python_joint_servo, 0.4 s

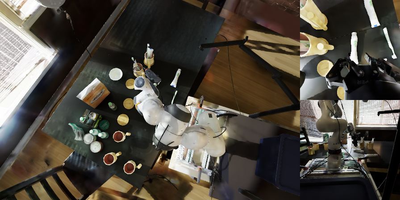R joints 28 40 -48 -132 24 155 -99, 443 -266 90, -14 -30 -94, -91 42 0, 61. Camera 321 139 1337, 8 -23 -97, -95 -32 0
arm.servo_j([0.497, 0.705, -0.839, -2.304, 0.415, 2.708, -1.736])
arm.gripper.move(0.061)

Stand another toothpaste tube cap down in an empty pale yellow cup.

arm.servo_j([0.493, 0.721, -0.837, -2.289, 0.407, 2.705, -1.715])
